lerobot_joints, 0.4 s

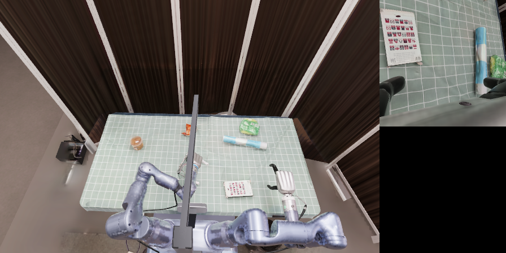R joints 0 -62 1 -98 -91 93 -6, 300 -399 216, 50 42 -76, 86 -9 51, 95, tips 2 78 132, -3 158 137, -12 84 79, -28 86 69, -45 90 61. L joints -79 -113 -40 -97 -5 92 103, 383 2 106, -6 5 -100, 96 -25 -7, 41, tips -5 93 120, 11 128 143, 15 85 84, 32 86 77, 52 89 74. Camera -123 -15 1269, 56 4 -82, 5 -100 -2
{"right_j1.pos": -0.1, "right_j2.pos": -62.4, "right_j3.pos": 0.5, "right_j4.pos": -97.6, "right_j5.pos": -90.8, "right_j6.pos": 92.8, "right_j7.pos": -5.9, "right_grip.pos": 100, "right_thumb_x.pos": 2.2, "right_thumb_y.pos": 77.7, "right_thumb_z.pos": 132.4, "right_index_x.pos": -2.9, "right_index_y.pos": 157.6, "right_index_z.pos": 136.6, "right_middle_x.pos": -11.5, "right_middle_y.pos": 84.0, "right_middle_z.pos": 78.9, "right_ring_x.pos": -27.5, "right_ring_y.pos": 85.8, "right_ring_z.pos": 69.2, "right_little_x.pos": -44.7, "right_little_y.pos": 89.7, "right_little_z.pos": 60.9, "left_j1.pos": -78.7, "left_j2.pos": -113.1, "left_j3.pos": -39.6, "left_j4.pos": -96.8, "left_j5.pos": -4.8, "left_j6.pos": 91.9, "left_j7.pos": 103.1, "left_grip.pos": 44, "left_thumb_x.pos": -5.0, "left_thumb_y.pos": 92.9, "left_thumb_z.pos": 120.3, "left_index_x.pos": 11.2, "left_index_y.pos": 128.2, "left_index_z.pos": 142.9, "left_middle_x.pos": 15.4, "left_middle_y.pos": 84.7, "left_middle_z.pos": 83.5, "left_ring_x.pos": 32.0, "left_ring_y.pos": 85.6, "left_ring_z.pos": 77.3, "left_little_x.pos": 51.5, "left_little_y.pos": 88.9, "left_little_z.pos": 73.5}

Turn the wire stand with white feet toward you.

{"right_j1.pos": -0.1, "right_j2.pos": -62.4, "right_j3.pos": 0.5, "right_j4.pos": -97.6, "right_j5.pos": -90.8, "right_j6.pos": 92.8, "right_j7.pos": -5.9, "right_grip.pos": 100, "right_thumb_x.pos": 2.2, "right_thumb_y.pos": 77.7, "right_thumb_z.pos": 132.4, "right_index_x.pos": -2.9, "right_index_y.pos": 157.6, "right_index_z.pos": 136.6, "right_middle_x.pos": -11.5, "right_middle_y.pos": 84.0, "right_middle_z.pos": 78.9, "right_ring_x.pos": -27.5, "right_ring_y.pos": 85.8, "right_ring_z.pos": 69.2, "right_little_x.pos": -44.7, "right_little_y.pos": 89.7, "right_little_z.pos": 60.9, "left_j1.pos": -85.6, "left_j2.pos": -120.1, "left_j3.pos": -30.6, "left_j4.pos": -90.0, "left_j5.pos": -8.7, "left_j6.pos": 89.4, "left_j7.pos": 103.6, "left_grip.pos": 39, "left_thumb_x.pos": -5.0, "left_thumb_y.pos": 92.8, "left_thumb_z.pos": 120.5, "left_index_x.pos": 11.2, "left_index_y.pos": 128.5, "left_index_z.pos": 142.9, "left_middle_x.pos": 15.4, "left_middle_y.pos": 84.7, "left_middle_z.pos": 83.5, "left_ring_x.pos": 32.0, "left_ring_y.pos": 85.6, "left_ring_z.pos": 77.3, "left_little_x.pos": 51.5, "left_little_y.pos": 88.9, "left_little_z.pos": 73.5}
